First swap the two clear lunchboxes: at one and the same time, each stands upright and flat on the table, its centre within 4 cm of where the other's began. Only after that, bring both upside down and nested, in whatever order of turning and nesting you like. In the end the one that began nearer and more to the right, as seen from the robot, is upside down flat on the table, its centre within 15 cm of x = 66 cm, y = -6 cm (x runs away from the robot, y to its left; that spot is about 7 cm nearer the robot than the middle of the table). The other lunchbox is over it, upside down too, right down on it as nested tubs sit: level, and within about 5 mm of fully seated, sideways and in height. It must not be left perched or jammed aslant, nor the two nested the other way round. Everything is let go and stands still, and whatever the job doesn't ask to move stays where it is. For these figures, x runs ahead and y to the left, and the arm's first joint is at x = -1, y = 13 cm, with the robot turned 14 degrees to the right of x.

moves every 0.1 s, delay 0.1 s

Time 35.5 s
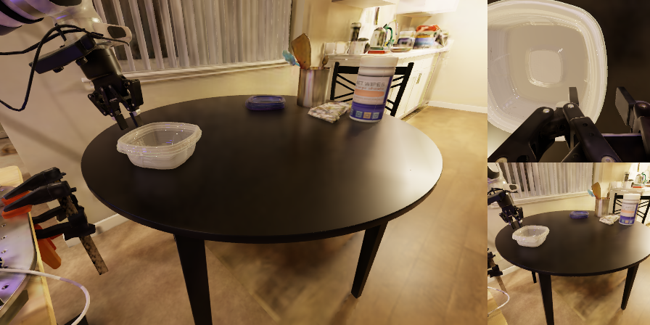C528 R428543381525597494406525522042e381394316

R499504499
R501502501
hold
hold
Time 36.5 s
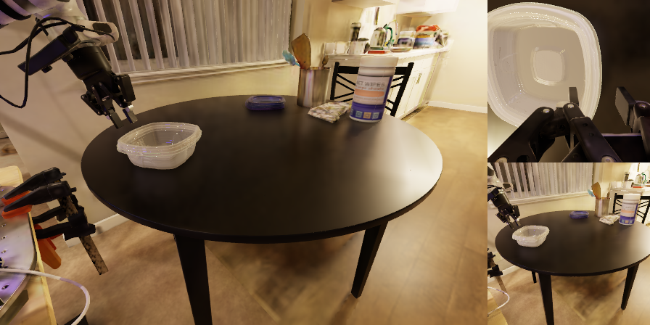C528 R426542381537592491410538521042e378394315

R494498503496500482500
R492500503496500483500
R493501502496501483500
R494501503496501483500
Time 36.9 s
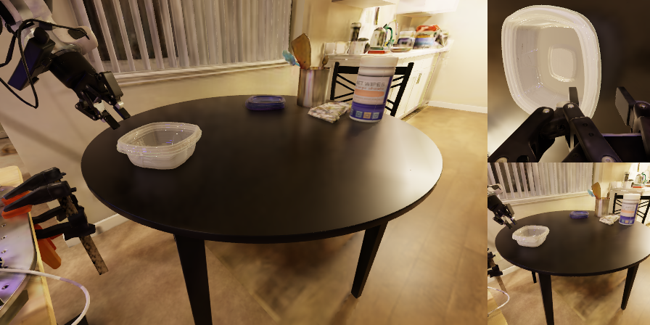C528 R423541381560579486423561518042e376395321

R495503503496500482500
R495504503496500483500
R496505502497500483500
R496506502496500483500
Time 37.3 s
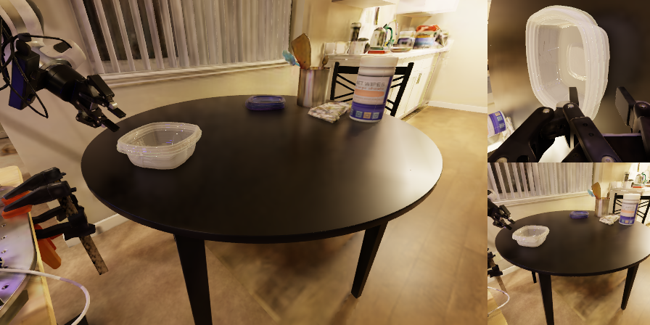C528 R421542382578560481441580513042e380400334

R497507501496500483500
R497508502497500485500
R498506502498500490500
R500504501498500491500
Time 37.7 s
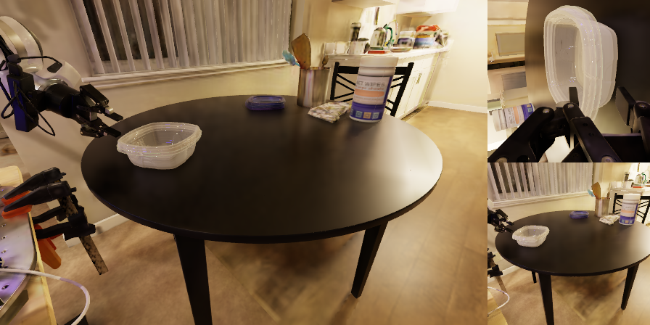C528 R420545382589540479461592509042e382409351

R500504500497500490500
R498508500497500488500
R498507500498501493500
R500502501
